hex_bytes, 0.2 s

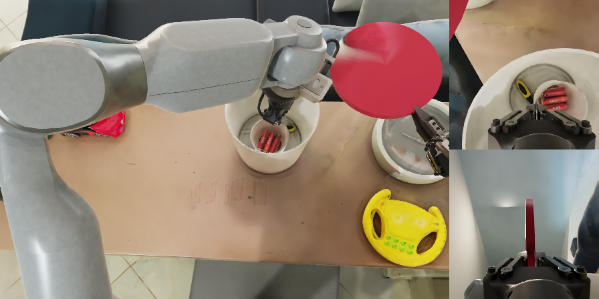R 277 633 262, -47 0 88, 0 100 0, 14. L 47 784 314, 0 100 1, -52 1 -85, 4. Camera 876, -9 95 31, 100 9 0

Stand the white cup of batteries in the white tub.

800800800800800800FFF7FF8037FA800800800FFF
